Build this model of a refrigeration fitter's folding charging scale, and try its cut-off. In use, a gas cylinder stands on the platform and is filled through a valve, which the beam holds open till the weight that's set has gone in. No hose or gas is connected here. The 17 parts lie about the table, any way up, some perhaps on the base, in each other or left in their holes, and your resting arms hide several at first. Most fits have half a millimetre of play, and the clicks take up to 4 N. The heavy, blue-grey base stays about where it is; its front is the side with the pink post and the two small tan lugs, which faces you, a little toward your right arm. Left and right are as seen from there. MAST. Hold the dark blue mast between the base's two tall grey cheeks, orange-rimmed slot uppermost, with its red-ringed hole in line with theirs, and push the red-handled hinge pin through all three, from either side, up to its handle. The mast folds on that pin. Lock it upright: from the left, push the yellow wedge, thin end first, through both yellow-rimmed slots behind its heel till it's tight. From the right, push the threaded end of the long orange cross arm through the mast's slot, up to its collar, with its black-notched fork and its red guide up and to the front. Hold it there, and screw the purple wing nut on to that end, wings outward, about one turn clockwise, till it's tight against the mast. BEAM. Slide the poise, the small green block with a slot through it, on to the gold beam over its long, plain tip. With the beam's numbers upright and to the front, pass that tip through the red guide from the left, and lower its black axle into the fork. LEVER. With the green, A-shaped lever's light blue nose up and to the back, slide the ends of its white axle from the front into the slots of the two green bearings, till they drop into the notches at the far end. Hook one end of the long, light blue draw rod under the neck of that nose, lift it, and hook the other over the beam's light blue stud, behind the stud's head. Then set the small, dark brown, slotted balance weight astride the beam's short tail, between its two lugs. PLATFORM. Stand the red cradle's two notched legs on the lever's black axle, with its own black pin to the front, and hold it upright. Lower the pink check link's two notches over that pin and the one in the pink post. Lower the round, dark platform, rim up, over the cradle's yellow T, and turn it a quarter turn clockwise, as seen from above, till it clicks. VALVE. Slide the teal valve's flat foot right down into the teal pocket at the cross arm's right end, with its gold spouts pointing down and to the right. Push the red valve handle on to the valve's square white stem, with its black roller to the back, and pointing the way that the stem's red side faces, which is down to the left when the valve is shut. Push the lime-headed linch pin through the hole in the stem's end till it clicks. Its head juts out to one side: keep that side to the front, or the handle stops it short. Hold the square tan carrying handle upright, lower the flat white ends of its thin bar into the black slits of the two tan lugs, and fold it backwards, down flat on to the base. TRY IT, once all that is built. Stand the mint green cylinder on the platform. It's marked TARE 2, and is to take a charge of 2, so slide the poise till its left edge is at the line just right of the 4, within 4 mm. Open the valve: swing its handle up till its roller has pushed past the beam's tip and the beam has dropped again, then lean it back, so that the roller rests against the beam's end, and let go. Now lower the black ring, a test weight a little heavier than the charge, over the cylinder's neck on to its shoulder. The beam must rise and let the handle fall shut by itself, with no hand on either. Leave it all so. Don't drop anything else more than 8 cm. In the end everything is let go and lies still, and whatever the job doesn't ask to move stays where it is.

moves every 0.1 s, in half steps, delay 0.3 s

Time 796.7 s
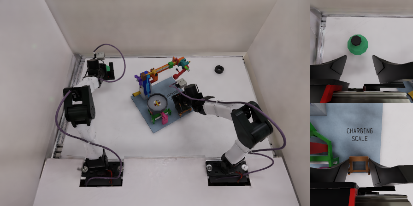C560 R539729379465574558586500552064 L425720429497558582600499504092

R500508500
R499506499
R499504499
R499504499
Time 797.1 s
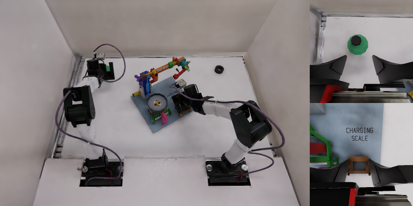C560 R539730379465574558586500552064 L425720429497558582600499504092

R499504499
hold
hold
hold
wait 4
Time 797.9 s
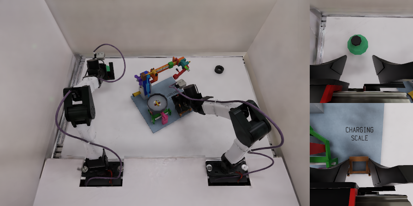C560 R539731379465574557586500552064 L425720429497558582600499504092

hold
R500490500500500500514
R500482500504498502512
R506482492500498500509
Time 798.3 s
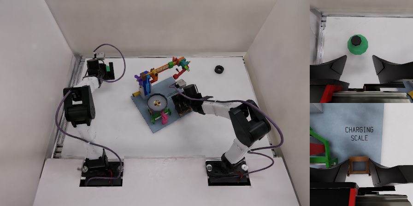C560 R539731379466575557586500551064 L425720429497558582600499504092

R509482483499498499500
R514474474
R517464468500498500500
R517444468503498503500
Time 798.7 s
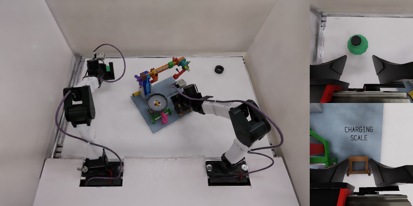C560 R540731379467575557586500551076 L425720429497558582600499504092

R518438464505498506500
R515460466
R512482472
R509500478
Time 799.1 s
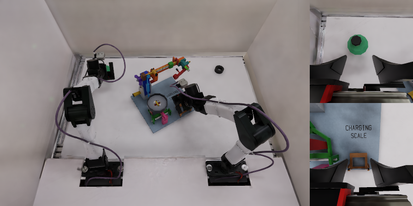C560 R541726376467575557586500551076 L425720429497558582600499504092

R508508479
R506508480
R506506483
R503502486
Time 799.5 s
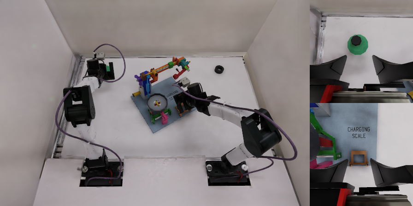C560 R542721375466573559586500551076 L425720429497558582600499504092

R500494492
R499490499
R497494500
hold
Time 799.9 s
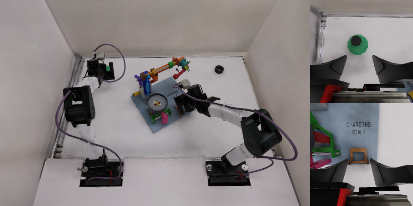C560 R543723373467575557586499551076 L425720429497558582600499504092

hold
hold
hold
R502478520514494498460 L495508515503500503500
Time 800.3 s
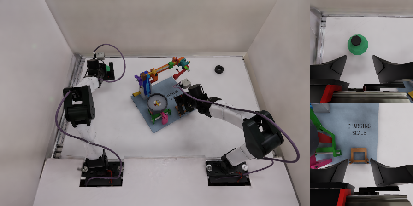C560 R543722373466574558586500551076 L425720429497558582600499504092

R503454541531490495460 L491514531505500506500
R502452542531490495460 L491514534505500506500
R501430554544488497468 L490522539504500504500
R504418562551486499473 L493526539501500501500
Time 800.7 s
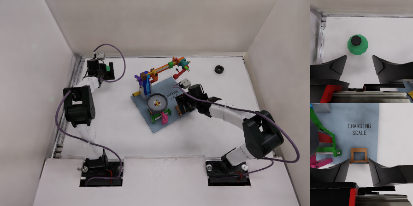C560 R543722373465574558585499552051 L425720429497558582600500504092

R504430554542490498488 L495518535
R503426558548486501500 L496518531
R498422562552484500500 L496522528
R501424568558482500500 L498522530
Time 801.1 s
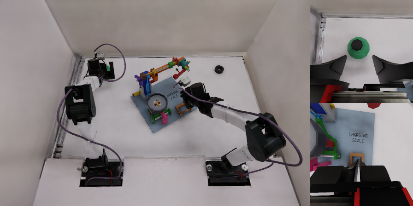C560 R543714379461562568582489557002 L424722433496557582600500505092

R501422574564482500500 L498524532
R502422572568482499500 L498522530
R505424569568484499500 L498516530
R501440554552488497500 L496512525
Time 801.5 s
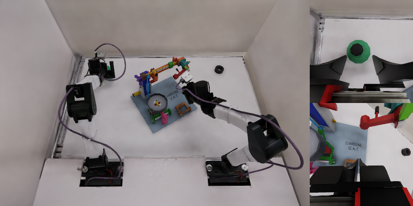C560 R543708386457551575578480559002 L424724435496557582600500505092

R503452550547490497500 L497508520
R504462545544490497500 L498508516
R506472538537492498500 L500508514
R505484537527496497500 L497508514
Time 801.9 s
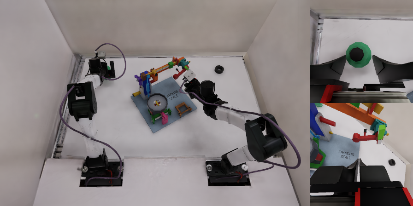C560 R545700394452529583574464556002 L424726438496557582600500505092

R499484534520498498500 L497508514
R496486534516498499500 L497508511
R499490534511500500500 L501506507
R499486534511502500500 L500502503
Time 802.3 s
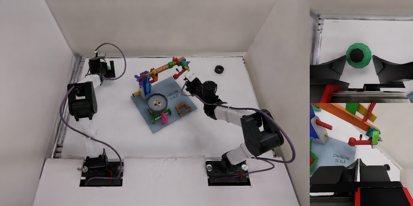C560 R546699398450521584573458554002 L423726438496557582600500505092

R499482528511502500500 L500496503
R499482523511500500500 L499496501
R501482518510500499500
R501482518508500500500
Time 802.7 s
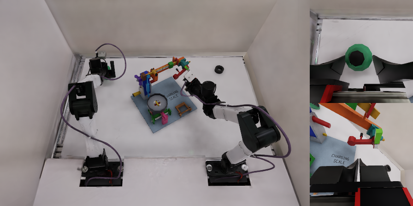C560 R545702400449521584572457554002 L423727439496557582600500505092

R501484518508502500500
R501486518508502500500
R501484518508502500500
R501486518508502500500
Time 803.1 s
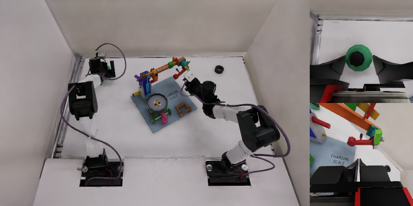C560 R545702400449520584572457554002 L423727439496556583600500505092

R501484516507502499500
R502482514507502499500
R503486509
R503494503
R503500500
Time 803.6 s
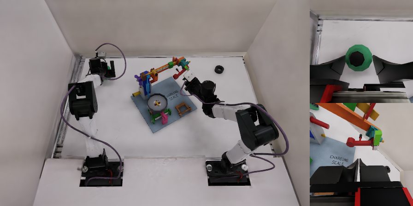C560 R545701401449519584572456553002 L423727439496556583600500505092

hold
R501504499
R501504499
R501504499
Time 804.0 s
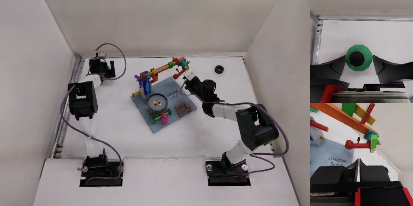C560 R545700402450517585572455552002 L423727439496556583600501505092

R501504499
R501504499
R501504499
R501504499
hold
R501504499
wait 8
L500500500499500499460
L500500500499500499460
L500500500499500499460
L500500500500500500460
L500500500500500500460
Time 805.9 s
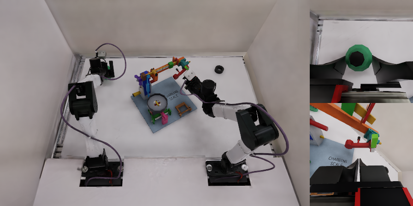C560 R545700402450517585572455552002 L423727439496556583600500505074

L500500500500500500460
hold
hold
hold
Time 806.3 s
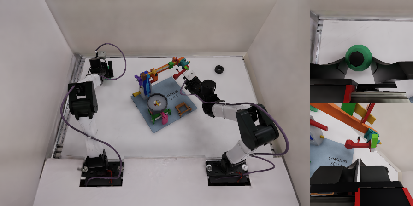C560 R545700402450517585572455552002 L423727439496556583600500505068

hold
L502476490497500500490
L503452480494500500490
L511426459493500498490
L520400443493498498490
L527372433500502500490
L532356429508504500490
L548364419510512499490
L558382413509518497490
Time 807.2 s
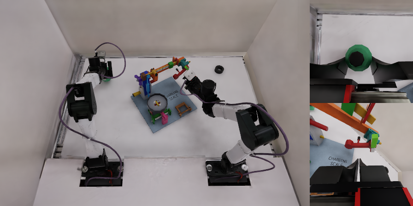C560 R545700402450517585572455552002 L424723433496563578600500505068

L559410411506520497490
L558430415503520497490
L552446427503518497490
L552452429503518497490
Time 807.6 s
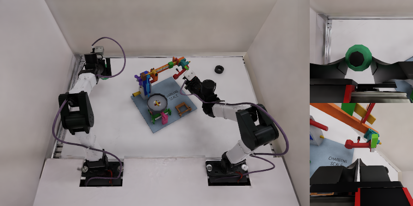C560 R545700402450517585572455552002 L429702419498560580600501502068

L553452428504518499490
L552454429504518499490
L553450428506516497490
L552452427506514497490
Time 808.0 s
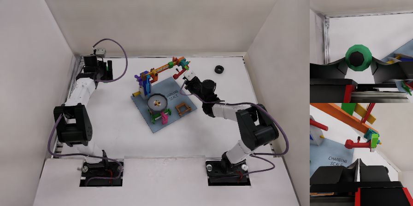C560 R545700402450518585572455552002 L435695408504562579600500496068

L546462432504510499490
L550466431503510497490
L554470432503508497490
L550476436503506497490
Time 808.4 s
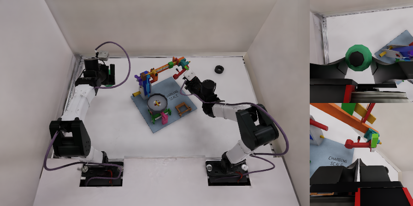C560 R545700402450518585572455552002 L441689398508561579600500490068

L556476437503506497490
L558476439504506496490
L554480446503504494490
L561478451504504493490
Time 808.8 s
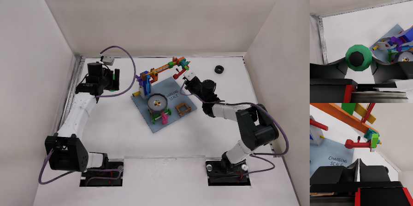C560 R545700402450518585572455552002 L450684386514560579598501482068

L564476457506502495490
L565476464506502495490
L572482471506502495490
L573486478506500495490
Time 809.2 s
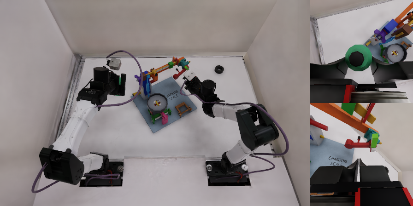C560 R545700402450518585572455552002 L459681378518560578597501478068

L574486485506500495490
L579480494509500492490
L582476502510498490490
L590470511512498489490
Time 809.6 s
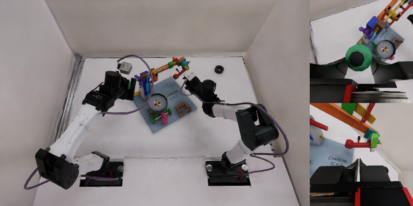C560 R545700402450518585572455552002 L471680372523559577596501471068

L596470517513498488490
L598472523515498486490
L595476525516496485490
L590492528515496483490
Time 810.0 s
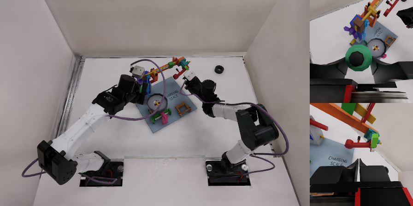C560 R545700402450518585572455552002 L484681368526561575594501466068

L581500528513496485490
L567500527513494485490
L556504527513494485490
L546504525513494485490
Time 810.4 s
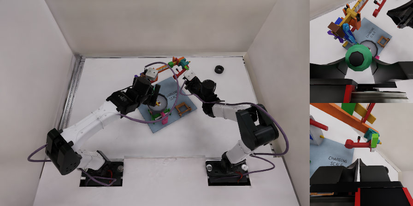C560 R545700402450518585572455552002 L498685368529561574593502462068

L538506522512496486490
L529512519510496490490
L525516515509496492490
L522514515509496492490
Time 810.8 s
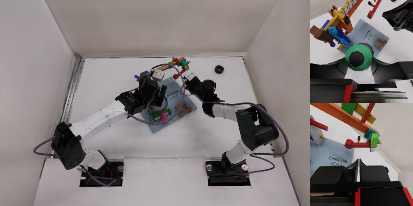C560 R545700402450518585572455552002 L503688370530559575593501462068

L518508513507496490490
L517506512506496492490
L515508510506496492490
L514514509504496493490
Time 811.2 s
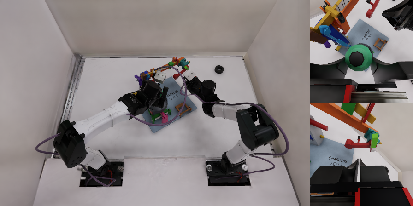C560 R545700402450518585572455552002 L505691370530559575592501462068

L514512509504496493490
L514506509504496493490
L515500510506496492490
L515496510507496490490
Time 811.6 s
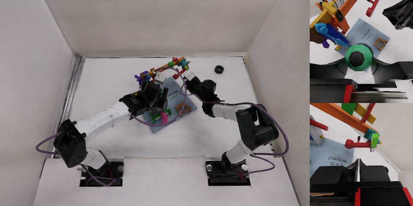C560 R545700402450518585572455552002 L505693370530559575592501462068

L515496510506496492490
L515496510506496492490
L512496510506496492490
L508496509506496495490
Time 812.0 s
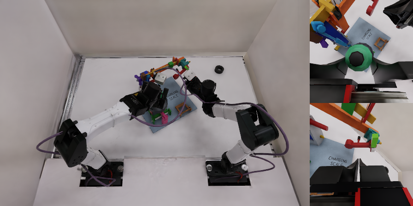C560 R545700402450518585572455552002 L505693370530559575592501462068

L503496506504498496490
L501496504
hold
hold
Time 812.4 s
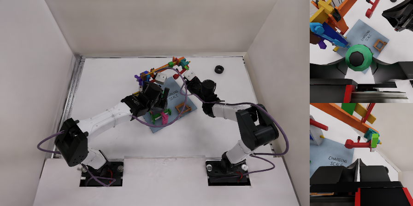C560 R545700402450518585572455552002 L506693371530557576593500463068

hold
hold
hold
L497508497
